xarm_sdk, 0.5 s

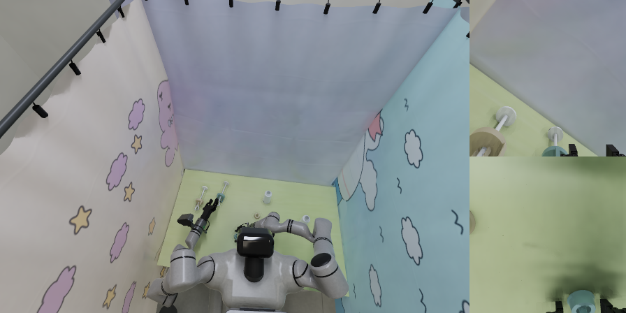R 224 65 19, 0 50 -87, -100 0 0, 50. L 389 204 115, 92 -34 -21, -12 -75 65, 40. Camera -91 44 1321, 55 3 -84, 4 -100 -2
right.set_servo_cartesian([224.4, 64.7, 19.4, 179.7, 30.0, -90.1])
right.set_gripper_position(681)
left.set_servo_cartesian([389.1, 204.1, 114.6, 108.2, -46.8, 56.4])
left.set_gripper_position(548)

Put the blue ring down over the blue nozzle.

right.set_servo_cartesian([231.8, 58.7, 80.7, 179.7, 29.9, -90.3])
right.set_gripper_position(682)
left.set_servo_cartesian([389.2, 204.3, 114.7, 108.3, -46.8, 56.4])
